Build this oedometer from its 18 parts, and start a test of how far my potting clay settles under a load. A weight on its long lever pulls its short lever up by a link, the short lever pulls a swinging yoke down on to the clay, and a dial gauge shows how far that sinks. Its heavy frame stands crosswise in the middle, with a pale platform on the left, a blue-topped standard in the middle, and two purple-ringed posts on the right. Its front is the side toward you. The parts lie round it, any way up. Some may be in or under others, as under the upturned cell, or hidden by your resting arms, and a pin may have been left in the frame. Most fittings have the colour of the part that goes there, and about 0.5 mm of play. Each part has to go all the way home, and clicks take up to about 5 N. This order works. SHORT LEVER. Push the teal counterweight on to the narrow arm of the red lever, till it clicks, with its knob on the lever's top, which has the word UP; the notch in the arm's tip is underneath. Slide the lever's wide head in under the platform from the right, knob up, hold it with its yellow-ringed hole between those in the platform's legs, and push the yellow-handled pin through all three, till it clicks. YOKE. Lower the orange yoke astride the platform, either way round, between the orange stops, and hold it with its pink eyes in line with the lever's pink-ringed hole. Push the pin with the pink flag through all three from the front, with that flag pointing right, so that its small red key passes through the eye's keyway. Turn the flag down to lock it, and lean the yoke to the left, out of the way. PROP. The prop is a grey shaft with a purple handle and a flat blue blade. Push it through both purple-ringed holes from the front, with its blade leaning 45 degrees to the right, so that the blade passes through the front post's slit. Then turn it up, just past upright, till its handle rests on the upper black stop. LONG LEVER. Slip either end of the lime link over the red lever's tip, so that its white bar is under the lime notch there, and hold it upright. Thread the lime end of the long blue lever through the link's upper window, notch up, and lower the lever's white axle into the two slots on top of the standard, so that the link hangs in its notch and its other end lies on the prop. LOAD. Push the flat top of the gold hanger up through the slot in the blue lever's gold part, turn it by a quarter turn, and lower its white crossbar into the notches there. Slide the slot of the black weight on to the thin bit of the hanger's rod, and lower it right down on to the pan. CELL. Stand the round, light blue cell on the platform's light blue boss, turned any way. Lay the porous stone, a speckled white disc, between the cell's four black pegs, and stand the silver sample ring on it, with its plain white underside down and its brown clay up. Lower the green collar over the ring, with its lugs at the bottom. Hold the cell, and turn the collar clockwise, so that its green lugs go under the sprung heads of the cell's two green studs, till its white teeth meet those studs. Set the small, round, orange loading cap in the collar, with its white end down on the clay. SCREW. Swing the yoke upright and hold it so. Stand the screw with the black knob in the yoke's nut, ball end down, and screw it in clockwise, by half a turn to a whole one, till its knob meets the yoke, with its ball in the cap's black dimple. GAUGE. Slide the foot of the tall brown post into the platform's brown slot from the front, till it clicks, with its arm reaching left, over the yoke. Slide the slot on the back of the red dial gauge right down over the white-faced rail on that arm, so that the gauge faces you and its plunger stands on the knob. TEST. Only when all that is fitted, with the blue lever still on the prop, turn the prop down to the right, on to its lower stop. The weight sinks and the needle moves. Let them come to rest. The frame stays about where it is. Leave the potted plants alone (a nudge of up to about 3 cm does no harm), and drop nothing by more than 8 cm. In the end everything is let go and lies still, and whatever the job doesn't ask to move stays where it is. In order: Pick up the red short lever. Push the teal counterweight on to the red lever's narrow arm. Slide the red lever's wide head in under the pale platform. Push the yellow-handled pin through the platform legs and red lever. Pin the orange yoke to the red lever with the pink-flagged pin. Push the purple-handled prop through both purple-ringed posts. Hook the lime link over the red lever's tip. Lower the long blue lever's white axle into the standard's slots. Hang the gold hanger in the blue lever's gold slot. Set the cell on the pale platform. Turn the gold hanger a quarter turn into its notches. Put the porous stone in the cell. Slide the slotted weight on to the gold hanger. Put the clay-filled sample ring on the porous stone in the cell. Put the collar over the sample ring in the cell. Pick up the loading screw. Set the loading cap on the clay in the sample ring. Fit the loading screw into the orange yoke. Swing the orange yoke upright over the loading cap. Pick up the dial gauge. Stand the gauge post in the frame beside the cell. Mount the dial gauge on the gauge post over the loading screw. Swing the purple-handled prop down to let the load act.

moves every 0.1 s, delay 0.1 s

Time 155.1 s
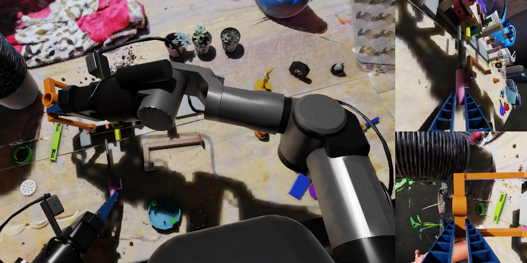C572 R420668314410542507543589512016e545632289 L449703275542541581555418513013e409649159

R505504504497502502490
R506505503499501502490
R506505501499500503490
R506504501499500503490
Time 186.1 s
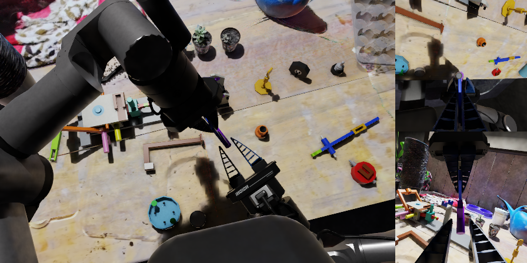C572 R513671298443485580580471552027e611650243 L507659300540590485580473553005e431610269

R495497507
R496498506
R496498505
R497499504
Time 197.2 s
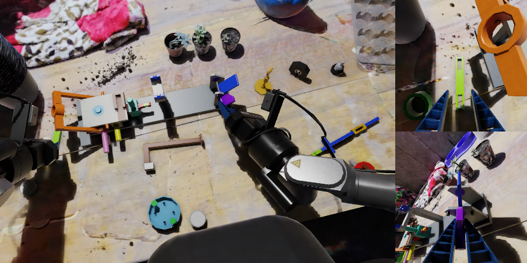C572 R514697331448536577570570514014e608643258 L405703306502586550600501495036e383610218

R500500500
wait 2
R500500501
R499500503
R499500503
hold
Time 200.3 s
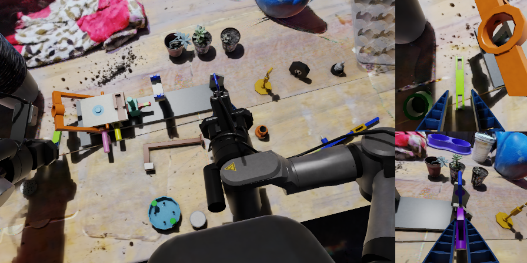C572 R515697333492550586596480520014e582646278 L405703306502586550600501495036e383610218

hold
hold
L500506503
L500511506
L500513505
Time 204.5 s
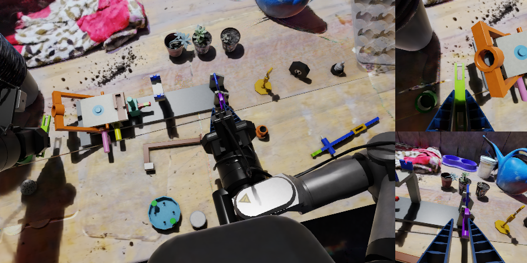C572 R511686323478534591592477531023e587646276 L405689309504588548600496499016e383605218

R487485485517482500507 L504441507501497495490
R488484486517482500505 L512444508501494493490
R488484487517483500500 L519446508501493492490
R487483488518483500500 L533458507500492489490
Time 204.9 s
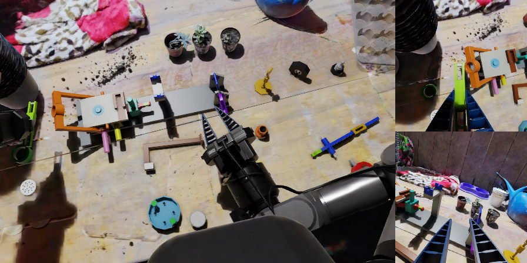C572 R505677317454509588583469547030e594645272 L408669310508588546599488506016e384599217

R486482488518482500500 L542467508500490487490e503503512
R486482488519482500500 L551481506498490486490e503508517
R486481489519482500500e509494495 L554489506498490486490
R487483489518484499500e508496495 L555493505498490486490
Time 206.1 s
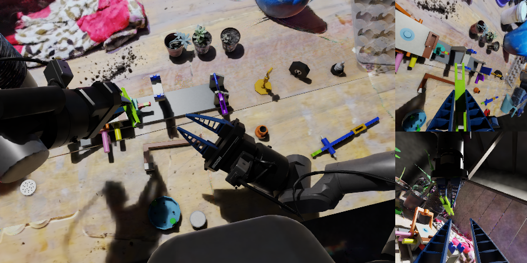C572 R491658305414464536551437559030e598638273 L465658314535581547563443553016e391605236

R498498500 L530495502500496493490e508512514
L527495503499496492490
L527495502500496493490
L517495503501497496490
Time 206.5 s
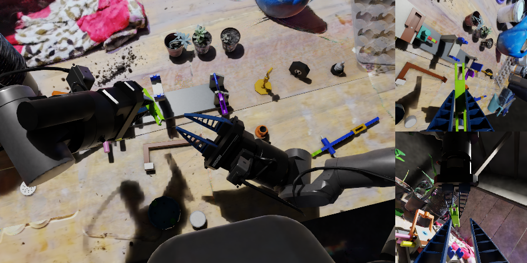C572 R490657304413462533550436558030e598637273 L476658314539579548552438559016e393609241

L509495501
L503495502
L503495502
L503495502
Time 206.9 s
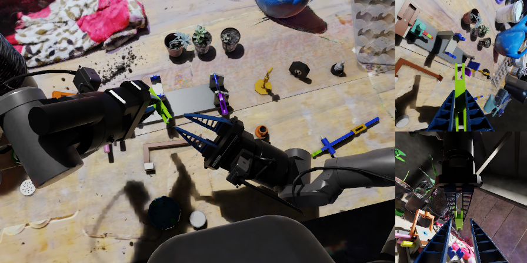C572 R490657304413463533550436558030e598637274 L478658315540578548550437559016e395609243

L503496502
L502496501
L502497501
L501498501
hold
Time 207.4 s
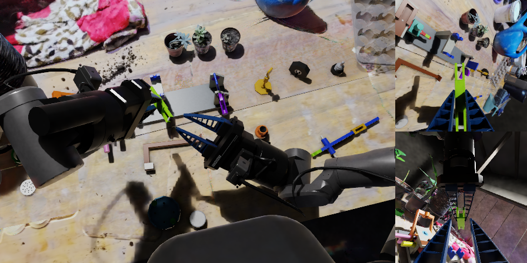C572 R490657304413463533550436558030e597637274 L479657315540577549550437559016e395609243

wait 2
R493497504
R488494506
R487493506
R489494505
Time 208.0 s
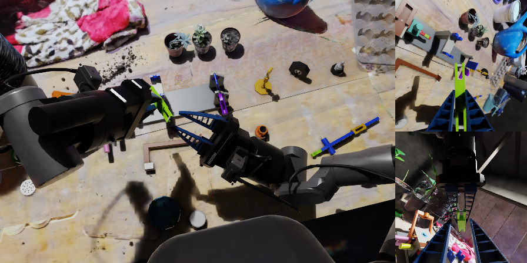C572 R487656306413463533550436558030e596637275 L479657315540577549550436559016e395609243

R490495504
R492495504501500501500
R494496503
R495496503
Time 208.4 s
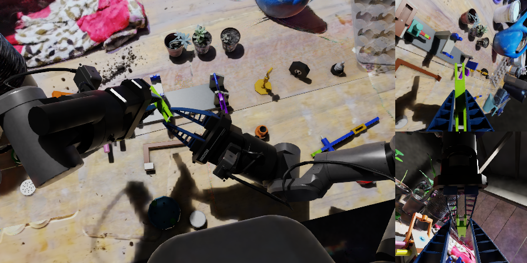C572 R484654307413462532550436558030e594638276 L479657315540577549550436559016e395609243

R496497503
R495497503
R494497503
R496498502500500500470
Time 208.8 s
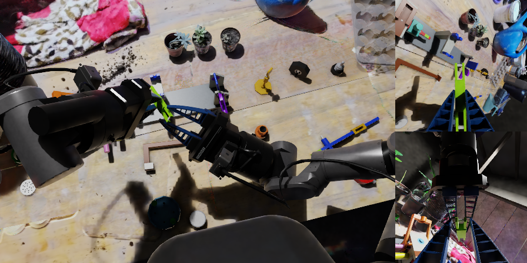C572 R482653308413462532550436558030e593638277 L479657315540577549550436559016e395609243

R499499501500500500470
R500500501500500500482
R500500501500500500485
R500500501500500500485
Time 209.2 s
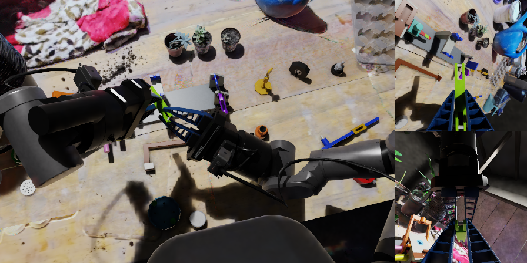C572 R481653308413462532550436558016e592638277 L479657315540577549550436559016e395609243

R500500501500500500484
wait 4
L500500499500501499519
L500500499500501499519
L499501499499500500515
L498502500
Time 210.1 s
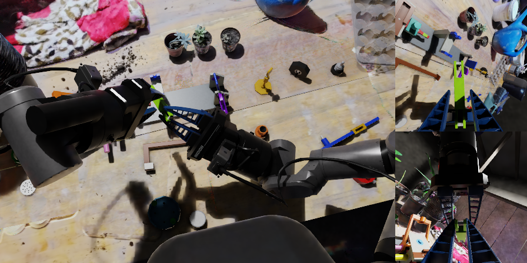C572 R481653308413462532550436558017e592638277 L479657315542577549550436558033e394609243

hold
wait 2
R500500498505498497490 L498497497506497498500
R500501497510496494490 L496493494511495495500
R501504500515494491490 L492491489507498497500
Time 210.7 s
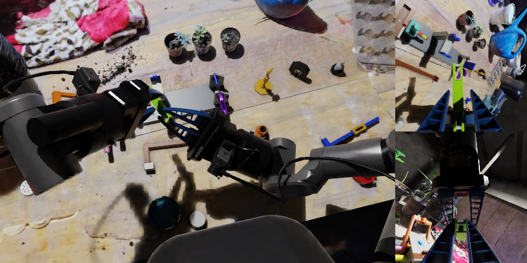C572 R481653307412462528547432556017e592637278 L479656315542573554547432556033e393609241

R501505500519493489490 L490489487
R502505502521493488490 L494489493493503504500
R502505502521493488490 L498494498485506508500
R502505502520493488490 L502493505483507509500
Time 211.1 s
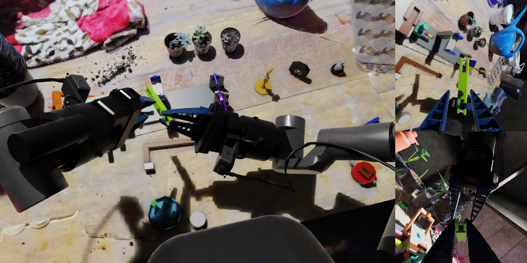C572 R481654306405470509531413539017e592630280 L475653310541577550550436558034e392606238

R502504502520493488490e503485502 L503494506483507509500
R502503502521493488490e503485502 L504495506483507509500
R502502505521494489490 L504496506483507510500
R502502504520493489490 L505498506482507510500
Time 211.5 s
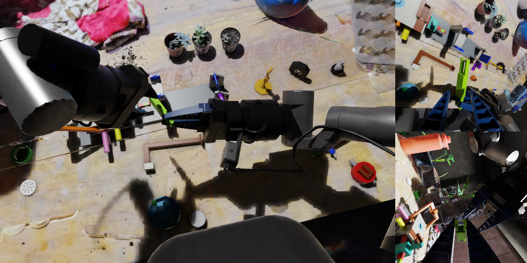C572 R481656306401486491512402514017e592623282 L476652312533591524564460566034e404603252

R503503504520493488490 L506499506482507509500
R503502504521493488490 L506507504490504505500
R503502504521493488490e500483501 L507514503497501502500
R502501505517494490490e500487500 L504516502504498498500
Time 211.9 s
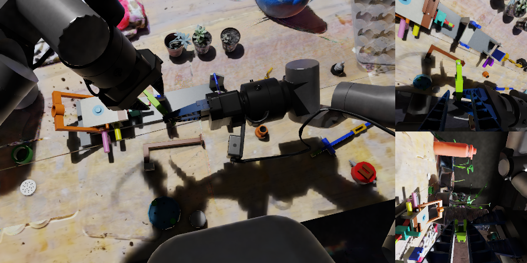C572 R482658306403507479496401485017e590615284 L478654314525597503572479566034e418601262

R502498506514496493490 L503514501510496494500
R501499504508498496490 L498508499507498496500
R501499502 L498503498
hold
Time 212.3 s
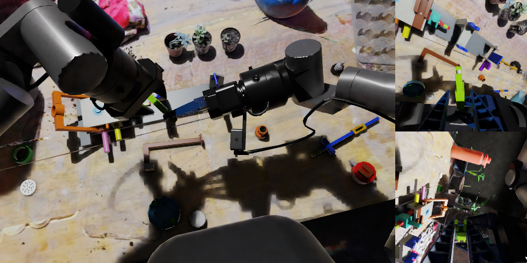C572 R482658307405519476489406469017e590611284 L479658314529595512569470567034e413604260

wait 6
L499500501
L499499502500499500500
L499499502500499500467
L499499501500499500467
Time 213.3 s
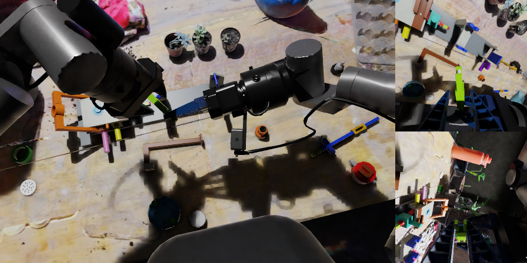C572 R483658307405519476489406469017e590611284 L479658314529595512568470567027e413604260

L499499500500499500481
L499499500500499501490
L500500501500500501490
L500500501500500500490
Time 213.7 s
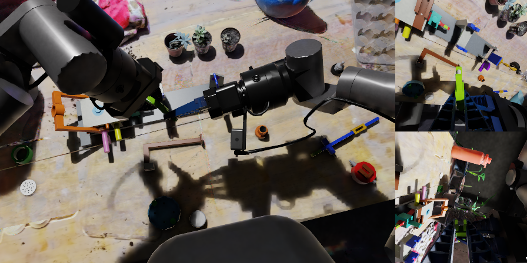C572 R483658307405519476489406469016e590611284 L479658314529595513568470567012e413604259

hold
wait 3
R500501500500500500514
R500501500500500500511
R500500500500500500509
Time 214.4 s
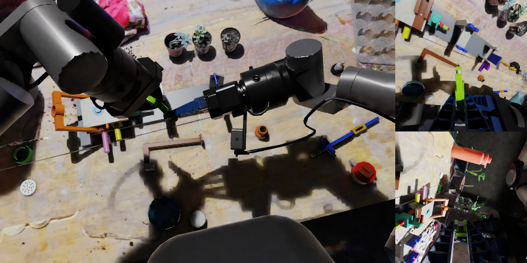C572 R483658308405519476489406469021e590611284 L479658314529595513568470567012e413604260

hold
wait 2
R512497503
R524495505
R533489515501507500500
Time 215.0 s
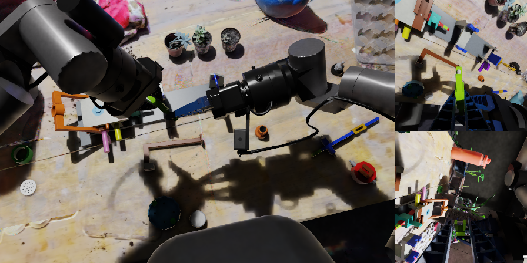C572 R486657308405519475489406469026e592610283 L479658315529595513568470567012e413604260

R535484520501513500500
R538477526502521500500
R538471529503527500500
R539469530502528500500
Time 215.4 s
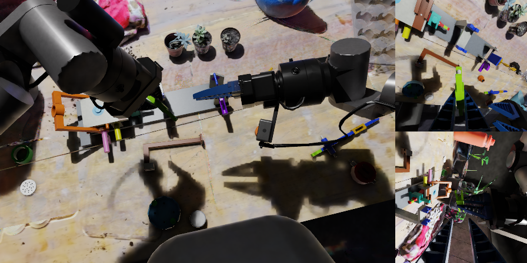C572 R500650318402520499481406470026e604604273 L479658314529595513568470567012e413604260

R538470529501528499500
R539476530499528498500
R539481529497528499500
R541493529493527497500 L501504494506503503490
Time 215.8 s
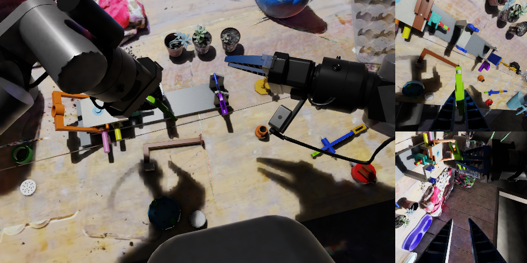C572 R516640331410522539469407481026e615596257 L479658314529595513568470567012e412604259

R541503525489525496500 L501509487512506505490
R536509519488521496500 L502513483515509507490
R530514511488516496500 L501515483516509508490
R528522506485514495500 L501518483520510509490
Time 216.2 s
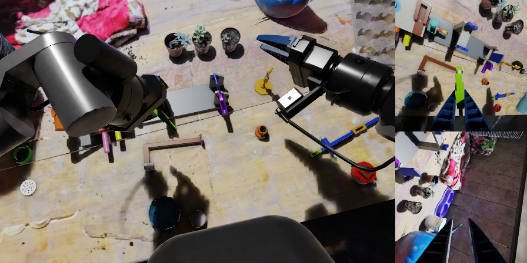C572 R532643341430535562461408508026e618593249 L479661310523594527575465556012e408604256

R525522504486513495500 L500522484522512510490
R516516500488506497500 L501515488513508506490
R517524494483505496500 L500517494513508506490
R525537489475508495500 L497521501520510509490
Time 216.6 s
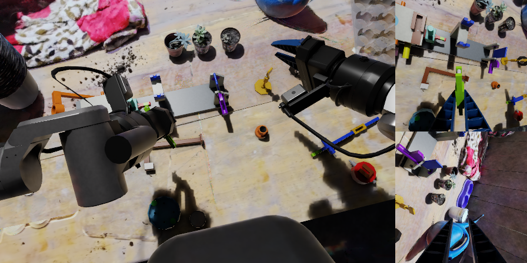C572 R541653342443553563457415532026e619592248 L479668306517586547585463537012e403606252

R523539483473505495500 L497529499521512510490
R521538481474502495500 L497529503521512510490
R525537480475501495500 L497528506520511510490
R530537480476500495500 L497527508519511509490e495539492
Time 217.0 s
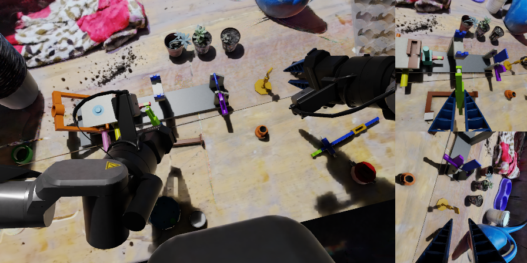C572 R551669334452578540454438563026e617593252 L477677309514569571594468512012e402614251

R538536481478500495500 L495524514520511510490e494539487
R542535483480501494500e497515513 L494524517520511510490
R546532484483502493500e499516510 L494521522521512510490
R547530484485502493500 L493520524522512511490
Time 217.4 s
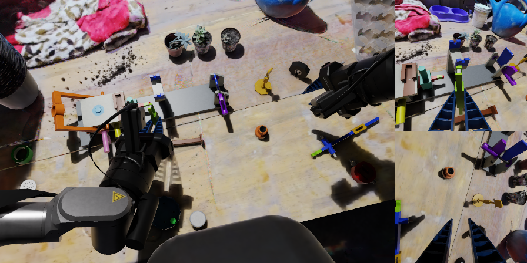C572 R567683327459590515449464578026e616597257 L474685317518546587598482489012e400628247

R546527483487503493500 L492518525519509510490
R542522483489504493500 L493517524515508508490
R537519482490504494500 L495512523508505504490e502516494
R533516484491503495500 L494510520e503511497
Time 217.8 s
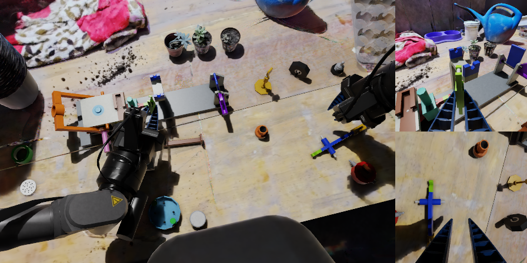C572 R585693320469595500450484585026e615601260 L471691328525527593597500474012e400636243

R527513486493503496500 L499502512
R523511487494502496500 L502499504
R521510487494502496500 L504499500
R520510488494502497500 L503499500
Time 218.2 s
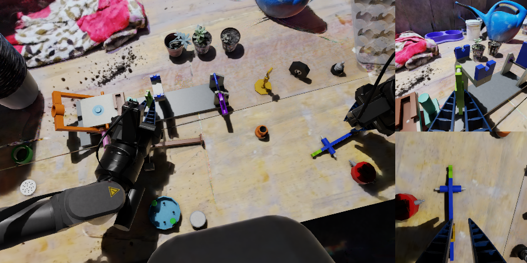C572 R596698315475596492452495587026e615603261 L469693332525526593597500474012e400638242

R512506493496501498500 L503499500
R504503497 L502499500
hold
hold
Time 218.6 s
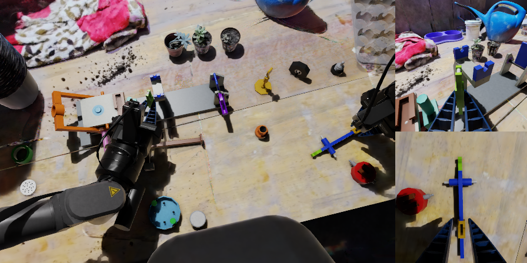C572 R600700313477597488453500588026e614604261 L470693332526526593596500473012e400638243

hold
R496507498
R493513497
R492515496500500499500
R495509497
R497507497
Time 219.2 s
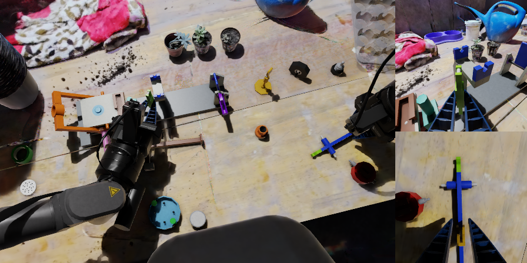C572 R598704312478597488453500588026e614605262 L470693332526526593596500473012e400638243

R498508498
R498508498
R497507498
R498507499
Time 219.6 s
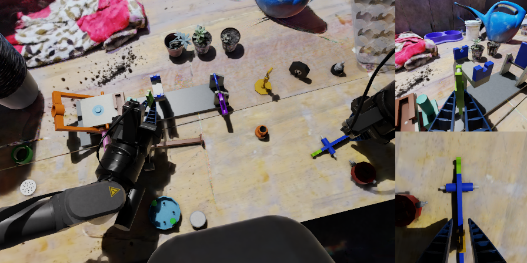C572 R597707312478597489453500588026e614606262 L470693332526526593596500473012e400638243

R499505498
R499505499
R499505499
R499504499500500500474
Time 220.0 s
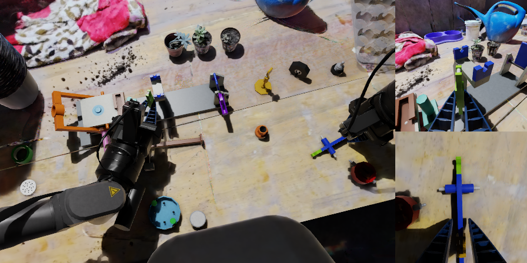C572 R597709312478597488453500588026e614607262 L470693332526526593596500473012e400638243

R500501499500500500474
R500500500500500500486
R500500500500500500493
R500500500500500500493
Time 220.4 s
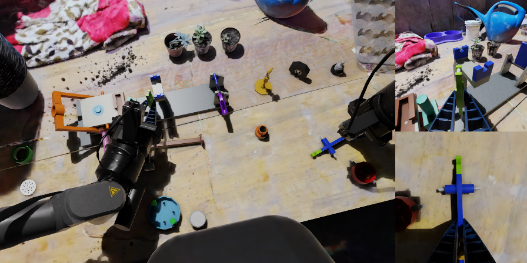C572 R597709311478597488453500588008e614607262 L470693332526526593596500473012e400638243

R500500500500500500493
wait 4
R495495499500504500493
R490490498500509500493
R484492498501513500493
R481496497501516500493
R478499495500516501493
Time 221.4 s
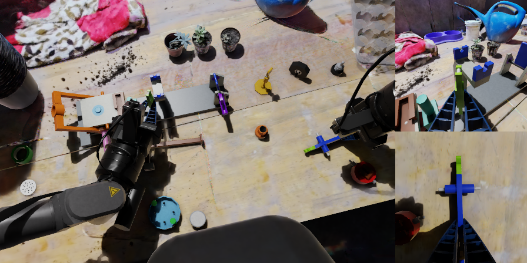C572 R592707310477597492468500595008e615605260 L470693332526526593596500473012e400638243

R480499496500515501493
R487499498501509500493
R490498498501508500493
R489498498500510500493
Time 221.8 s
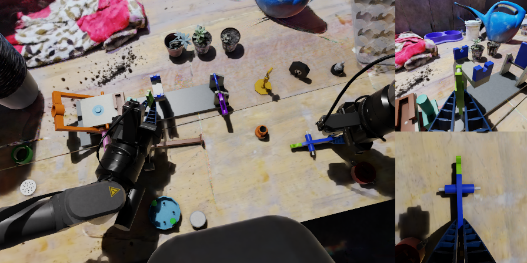C572 R585707309476597497487500599008e616603258 L470693332526526593596500473012e400638243

R489499498500508500493
R491499499501506500493
R493501499501505500493
R494503499500504500493
